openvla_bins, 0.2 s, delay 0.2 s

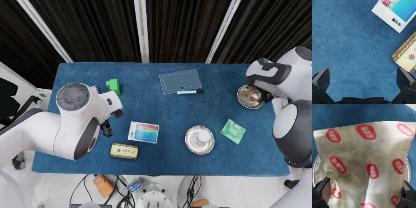R 500 -49 903, -2 37 93, 51 80 -31, 75. L -204 66 703, -7 25 96, 48 86 -19, 85. Camera 861, 0 -37 -93

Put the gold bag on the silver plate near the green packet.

128 128 128 128 128 128 225 128 128 128 128 128 128 255
